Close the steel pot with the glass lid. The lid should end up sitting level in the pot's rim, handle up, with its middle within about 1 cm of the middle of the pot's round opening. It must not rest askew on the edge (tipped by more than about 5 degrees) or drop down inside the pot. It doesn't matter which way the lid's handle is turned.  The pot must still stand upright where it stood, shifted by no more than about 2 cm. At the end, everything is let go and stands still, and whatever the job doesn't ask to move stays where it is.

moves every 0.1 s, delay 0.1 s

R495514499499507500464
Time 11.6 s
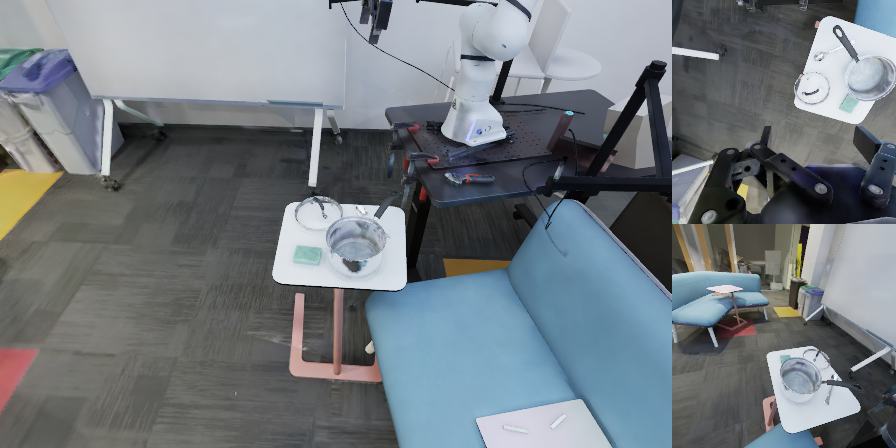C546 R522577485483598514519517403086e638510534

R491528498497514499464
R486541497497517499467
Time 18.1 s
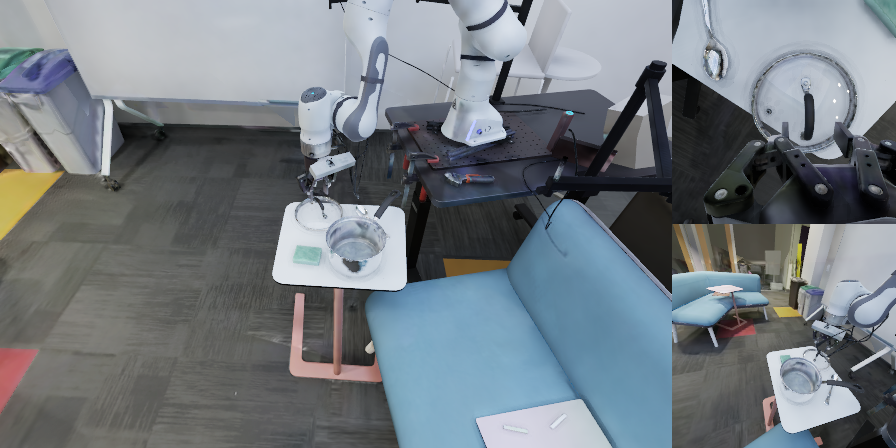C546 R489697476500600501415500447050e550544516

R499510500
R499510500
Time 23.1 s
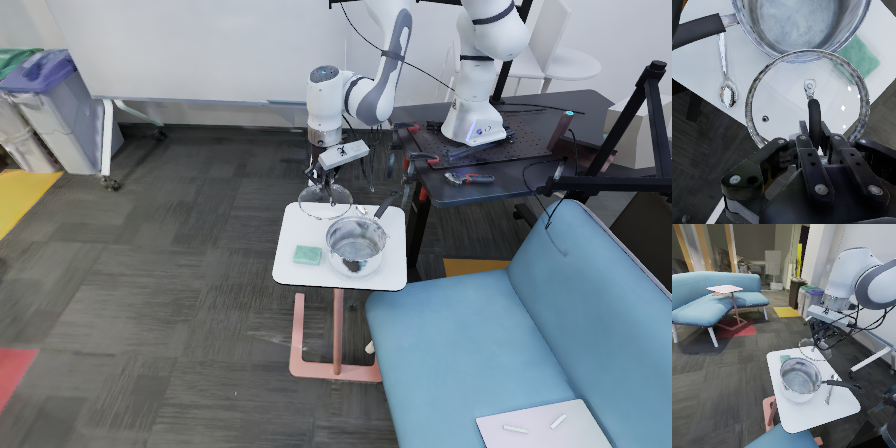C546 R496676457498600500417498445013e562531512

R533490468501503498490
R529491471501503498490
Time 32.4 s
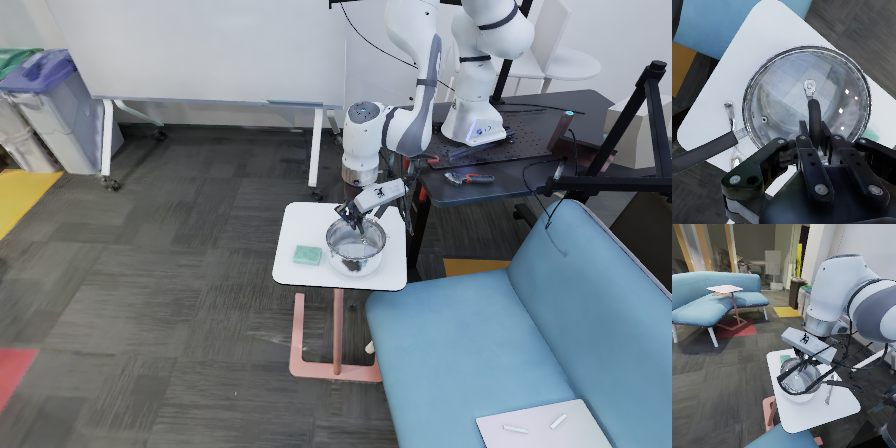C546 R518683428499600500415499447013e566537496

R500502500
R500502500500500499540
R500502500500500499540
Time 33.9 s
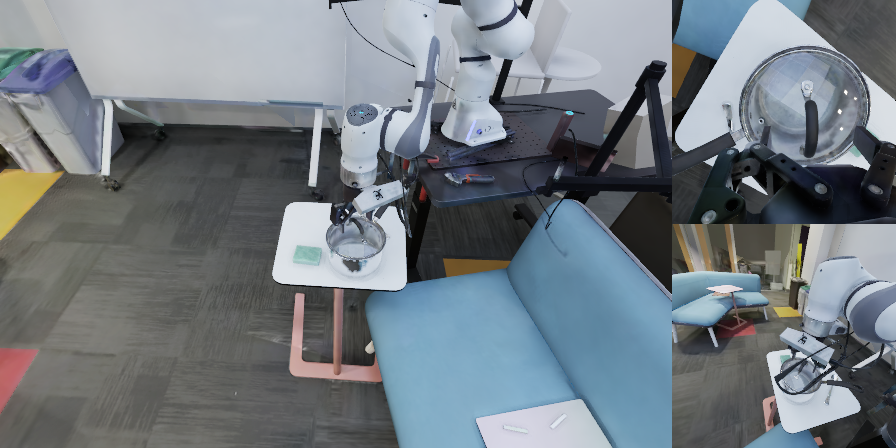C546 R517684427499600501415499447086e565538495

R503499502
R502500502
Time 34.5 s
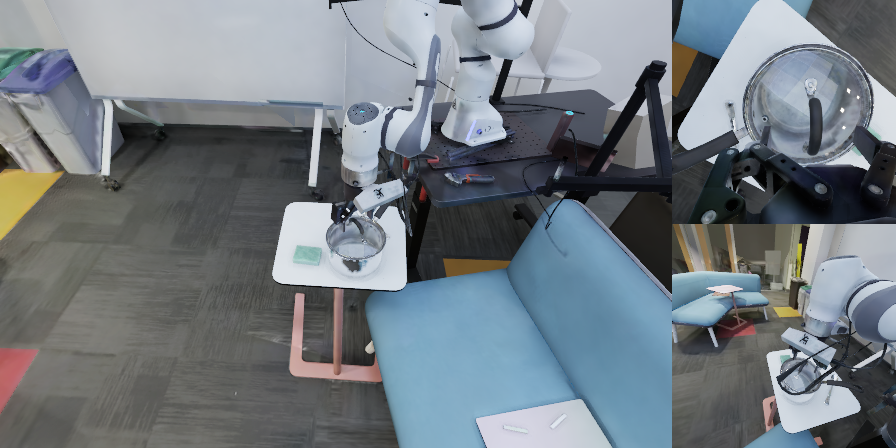C546 R518684428499600501415500447086e566537496

R500484498
R501475499
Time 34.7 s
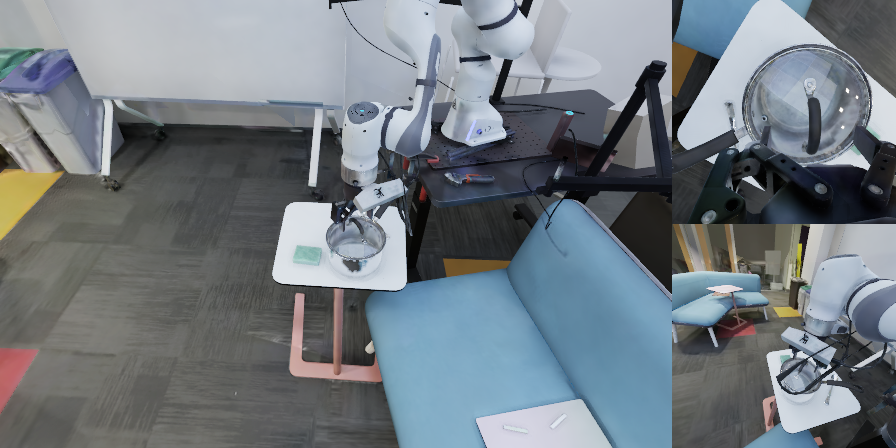C546 R518683428499600501415499447086e566537496

R501459500
R502445500
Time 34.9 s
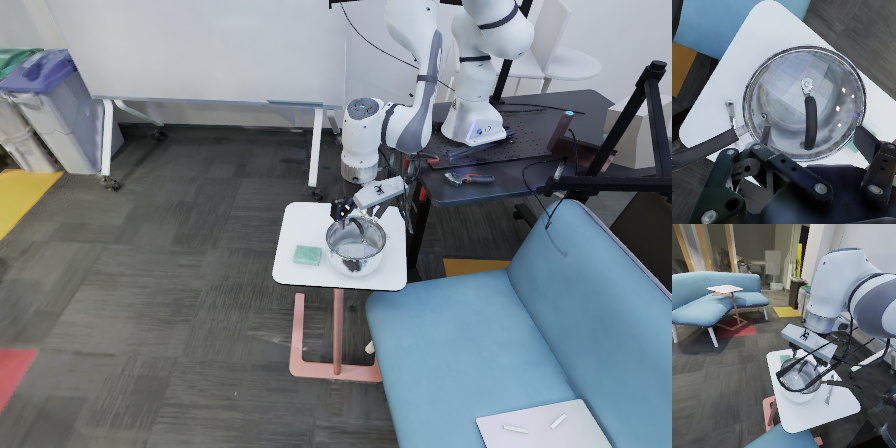C546 R517681427499600500415499447086e567536497

R502436501
R503433502
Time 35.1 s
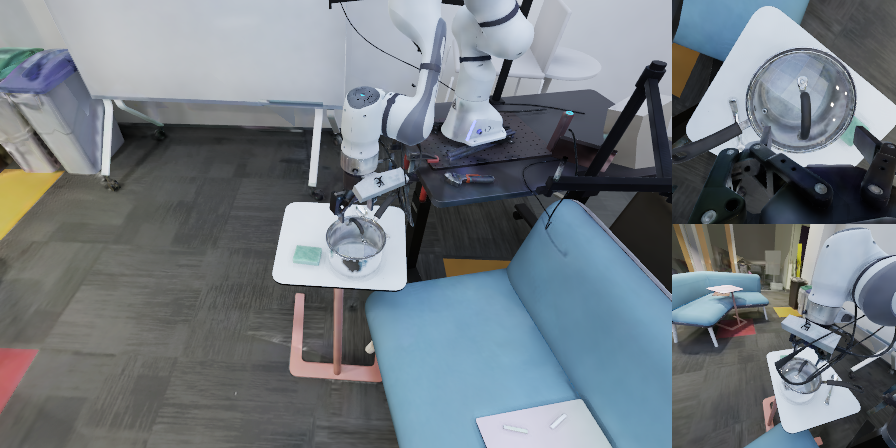C546 R517672427499600501415499448086e570531500

R503452503
R503474503
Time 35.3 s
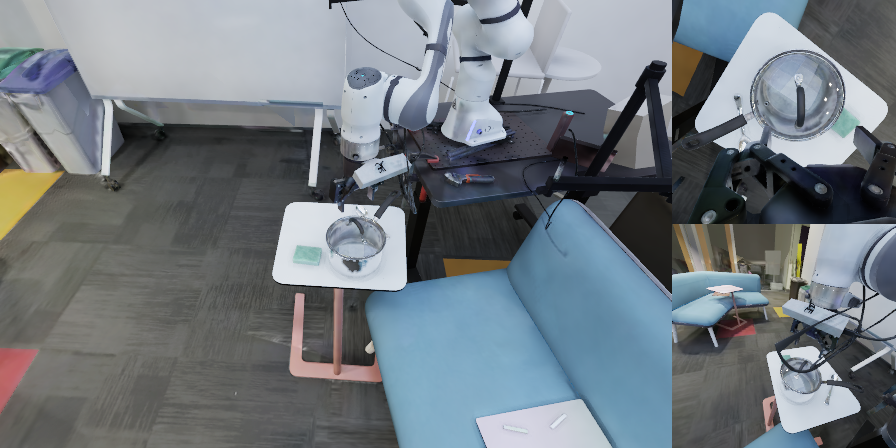C546 R517662427498600501414499448086e574526503

R503492503
R503503501
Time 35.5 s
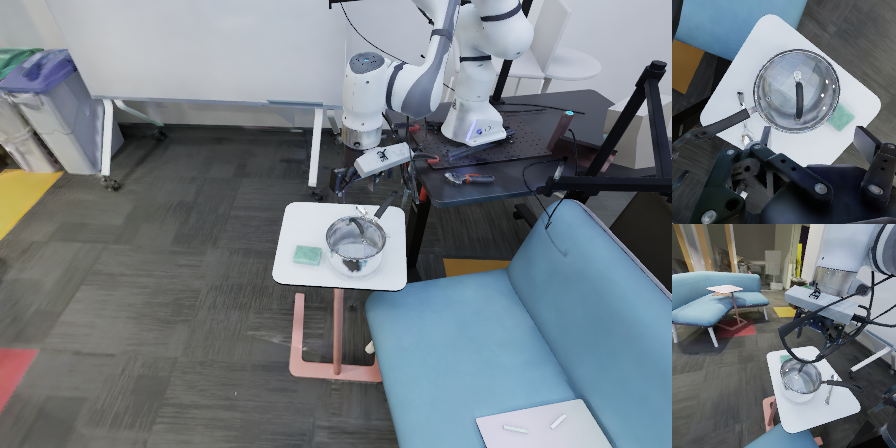C546 R517657427498600501415499448086e577524504

R501505499
R500503498
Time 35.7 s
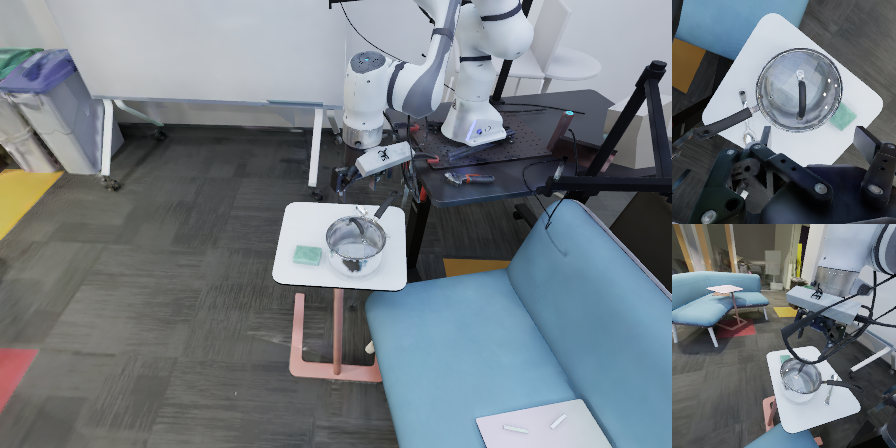C546 R518657428498600501415499448086e577523505

R499502496
R498502496
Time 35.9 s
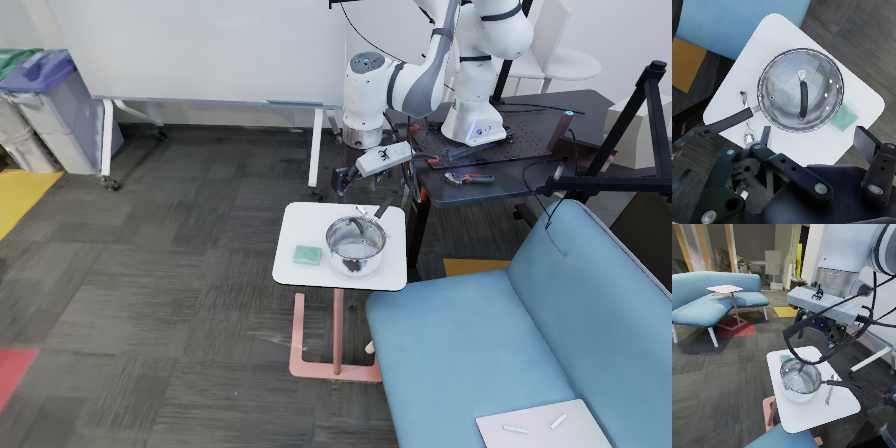C546 R518657428499600501415500447086e577523505

R498502496
R498502496
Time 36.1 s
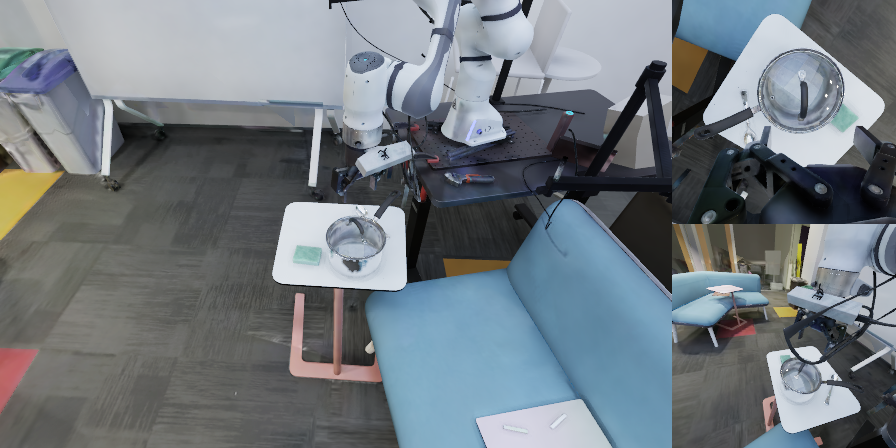C546 R518657428499600501415500447086e577523505

R498502497
R498501497
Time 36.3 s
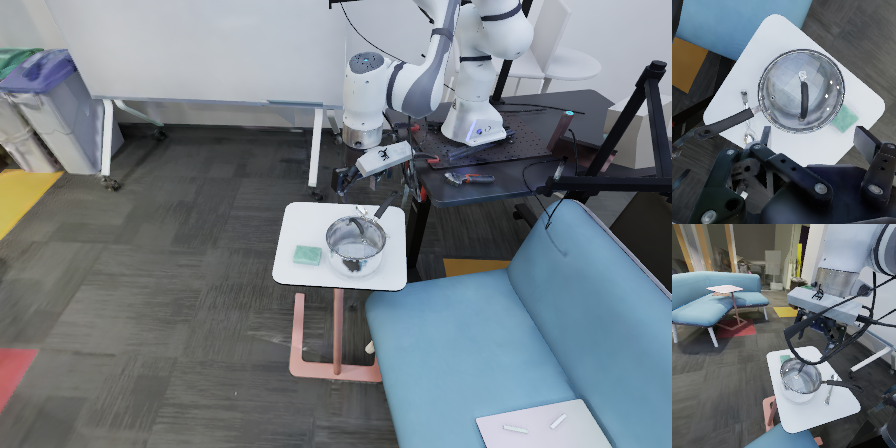C546 R518657428499600501415500447086e577523505

R497501497
R497500497
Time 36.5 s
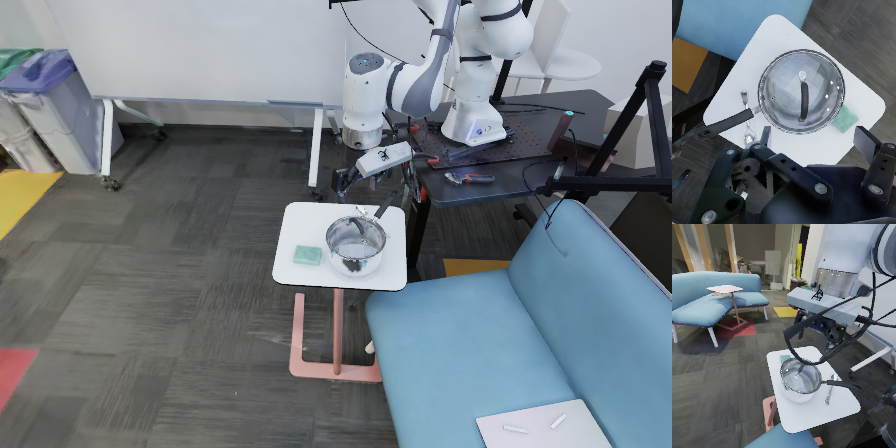C546 R518657428499600501415500447086e577523505

R498500498
hold
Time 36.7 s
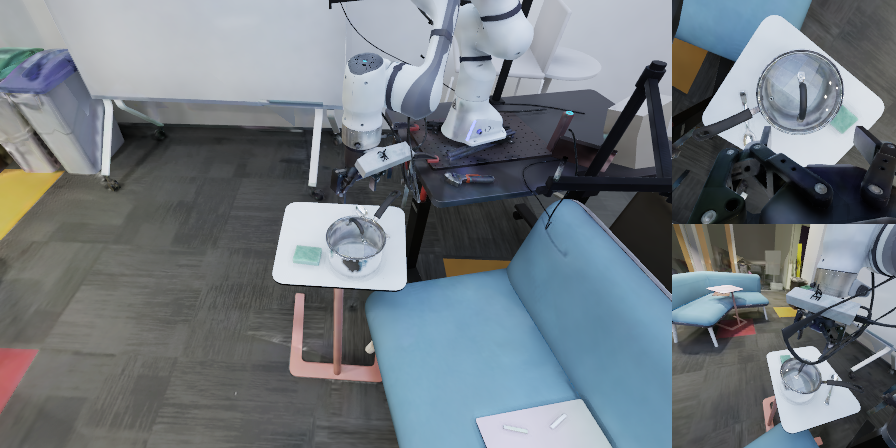C546 R518657428499600501415500447086e576524505

hold
hold
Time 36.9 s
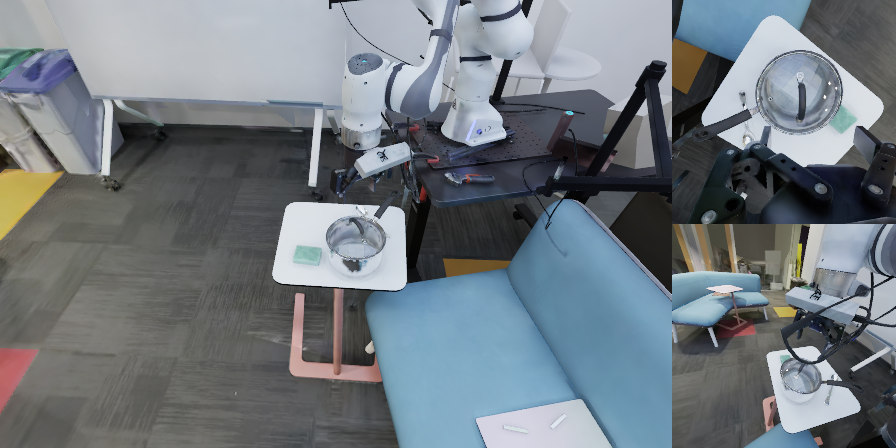C546 R518657428499600501415500447086e576524504

hold
hold
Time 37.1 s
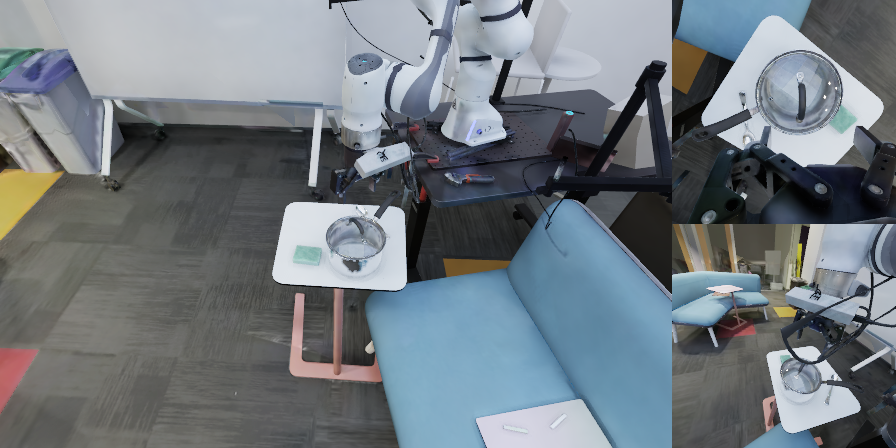C546 R518658428499600500415500447086e576524504

hold
hold
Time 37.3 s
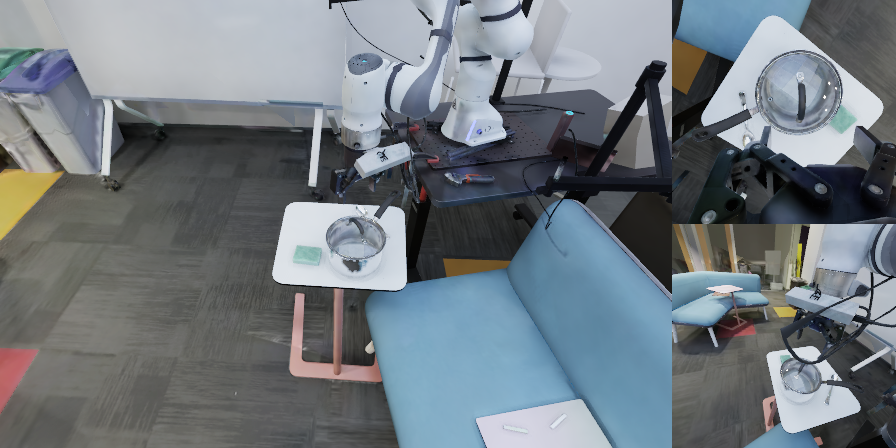C546 R518657427499600500415500447086e576524504

hold
hold
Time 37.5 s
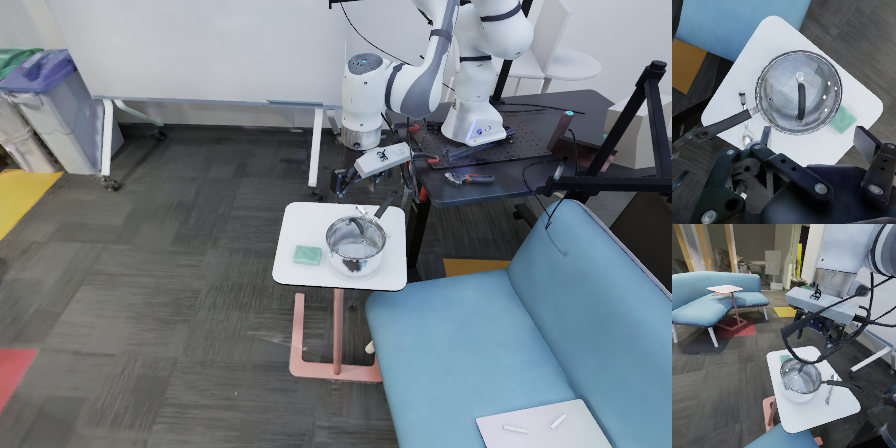C546 R518657427499600500415500447086e576524504

hold
hold
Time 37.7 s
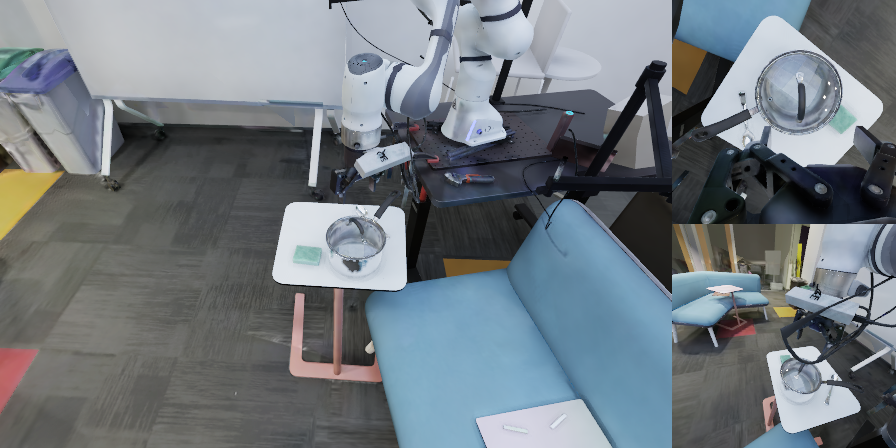C546 R518657427499600500415500447086e576524504

hold
hold
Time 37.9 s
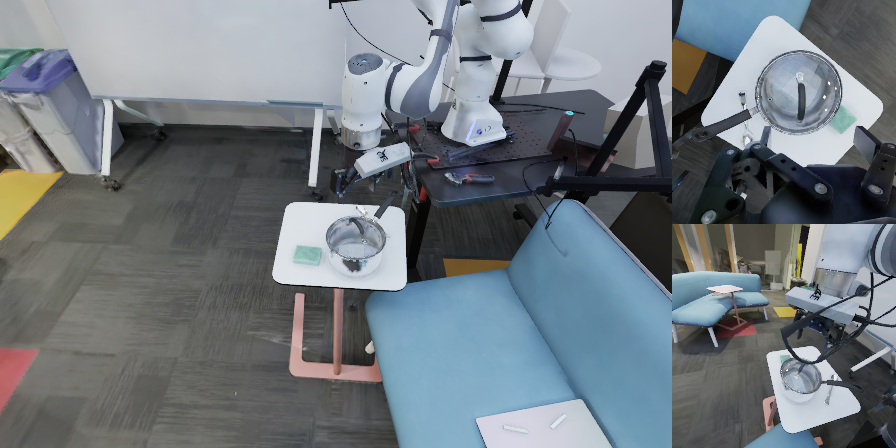C546 R518657427499600500415500447086e576524504

done
